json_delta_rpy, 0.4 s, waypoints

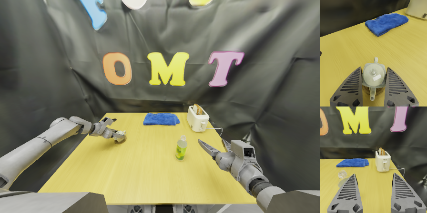R 214 -257 234, 93 1 -36, 1 -100 0, 119. L 430 352 54, 51 -40 -76, -62 -79 0, 81. Base. Camera -118 26 648, 86 -1 -50, -1 -100 1

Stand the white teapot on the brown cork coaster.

{"left": {"position": {"x": 2.0, "y": 2.0, "z": 2.0}, "rotation": {"roll": 0.0, "pitch": 0.2, "yaw": 0.0}, "grip": 0.87}}
